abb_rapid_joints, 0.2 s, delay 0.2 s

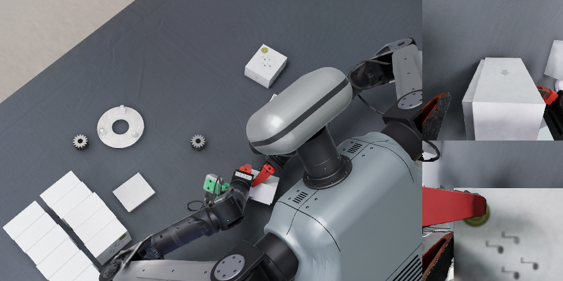R joints -6 131 -43 -54 -35 76, 223 -36 61, 6 81 -58, 31 -57 -76, 88. L joints 4 149 -32 73 82 -136, 230 6 75, 31 -56 -77, 37 -67 64, 91. Camera -81 399 1390, 32 -28 -90, -66 -75 0
T_ROB_R: MoveAbsJ [-5.8,131.2,-42.5,-54.3,-34.7,75.5], vmax, fine, tool0;
T_ROB_R: g_MoveTo 87.6;
T_ROB_L: MoveAbsJ [4.3,149.3,-32.3,73.1,81.9,-135.6], vmax, fine, tool0;
T_ROB_L: g_MoveTo 91.4;

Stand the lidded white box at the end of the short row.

T_ROB_R: MoveAbsJ [-5.7,131.2,-42.7,-54.0,-34.6,75.3], vmax, fine, tool0;
T_ROB_R: g_MoveTo 46.0;
T_ROB_L: MoveAbsJ [4.2,149.4,-32.4,73.0,81.7,-135.5], vmax, fine, tool0;
T_ROB_L: g_MoveTo 16.8;
